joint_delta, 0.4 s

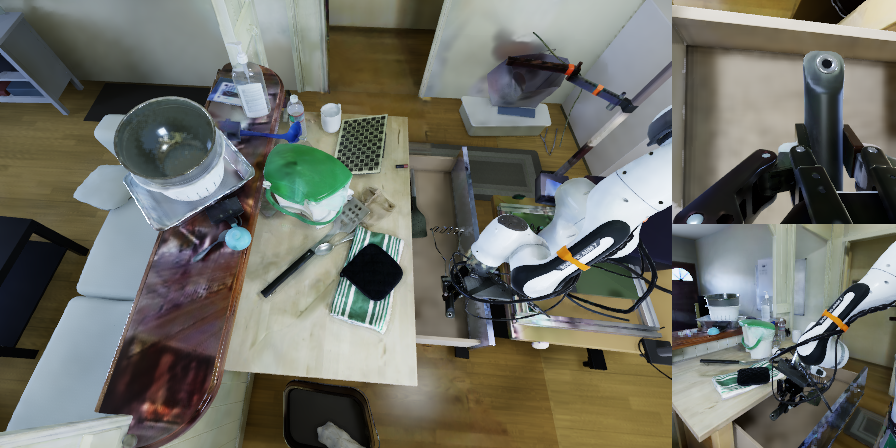R joints 25 -12 10 -162 52 165 71, 367 230 1, 19 35 -92, 98 4 21, 28. Camera 706 513 1014, 5 -45 -89, -99 -11 0

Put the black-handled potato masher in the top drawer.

R537764488666900596099472
